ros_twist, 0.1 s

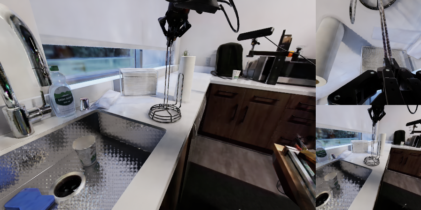R 654 -48 333, 36 -34 -87, 68 73 0, 6. Camera 421 481 299, 42 -82 -39, -88 -47 4

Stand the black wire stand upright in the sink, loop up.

twist: {linear: {x: 0.002, y: 0.001, z: 0.080}, angular: {x: 0.00, y: 0.00, z: 0.00}}
gripper: {position: 0.000}
